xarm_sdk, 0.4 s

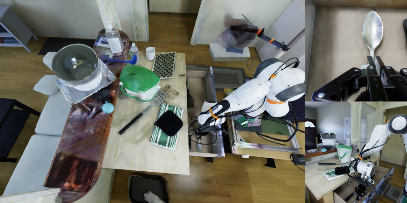R 356 216 -151, 0 55 -84, 100 3 2, 9. Camera 706 513 1014, 5 -45 -89, -99 -11 0
arm.set_servo_cartesian([355.9, 216.1, -150.8, 178.4, -33.3, 92.7])
arm.set_gripper_position(86)

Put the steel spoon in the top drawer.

arm.set_servo_cartesian([368.0, 216.5, -159.5, 176.4, -32.0, 93.9])
arm.set_gripper_position(4)
